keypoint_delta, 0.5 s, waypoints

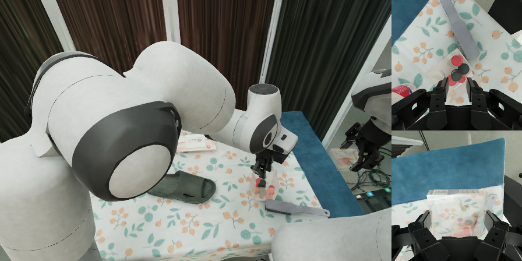R 470 625 465, -23 97 2, -7 0 -100, 77. L 212 680 459, 17 98 -8, -66 5 -75, 29. Camera 821, -2 72 69, 100 3 0

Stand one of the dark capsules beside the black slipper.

R500501501496500461502500540 L532511494454501522464507513
